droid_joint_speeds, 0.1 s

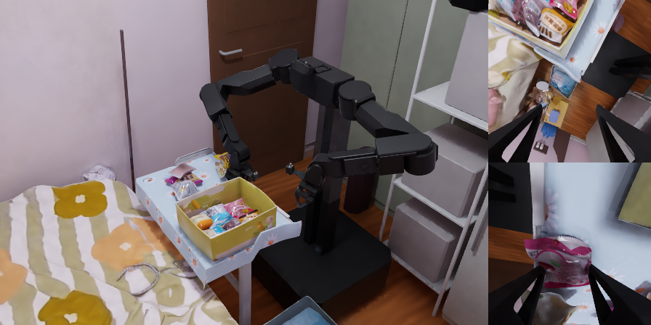R joints -64 29 106 -97 -50 22 66, 330 -101 21, 2 -3 -100, 98 21 1, 66. L joints 76 -78 -94 118 73 -19 -60, 307 299 198, 12 -23 -97, -88 -47 0, 84. Camera 1211 1250 1241, -46 -68 -56, -83 56 0

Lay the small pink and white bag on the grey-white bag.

[-0.14, 0.05, -0.06, -0.11, -0.20, 0.07, 0.12, 0.40, 0.00, 0.00, 0.00, 0.00, 0.00, 0.00, 0.00, 0.15]
